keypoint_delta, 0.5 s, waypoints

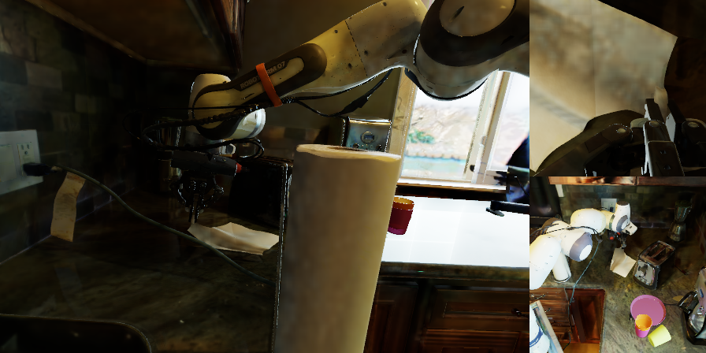R -163 247 621, -11 99 0, -97 -11 -20, 9. Camera 302, 2 20 98, 100 -8 0

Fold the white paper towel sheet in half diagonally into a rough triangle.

R614424504468496504486494506
